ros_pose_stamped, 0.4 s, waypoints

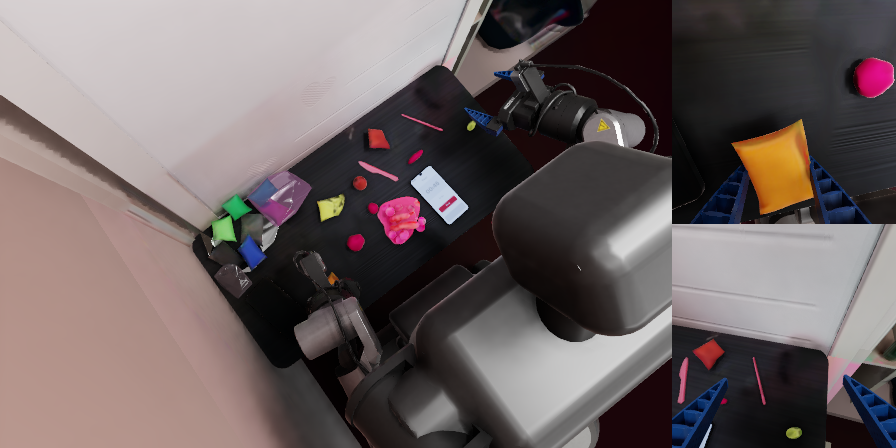R 341 -313 191, 79 22 -57, 26 -97 -2, 101. L 192 184 44, 24 -14 -96, -8 -99 13, 46. Camera 155 207 1243, 13 -10 -99, -58 -81 0
right_pose: {position: {x: 0.3414, y: -0.3132, z: 0.1909}, orientation: {x: -0.879, y: -0.111, z: -0.458, w: 0.069}}
right_gripper: {position: 0.1010}
left_pose: {position: {x: 0.1925, y: 0.1844, z: 0.0442}, orientation: {x: 0.990, y: -0.033, z: 0.122, w: 0.068}}
left_gripper: {position: 0.0461}

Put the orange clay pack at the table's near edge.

left_pose: {position: {x: 0.1651, y: 0.1956, z: 0.0459}, orientation: {x: 0.988, y: -0.081, z: 0.116, w: 0.065}}
left_gripper: {position: 0.0011}
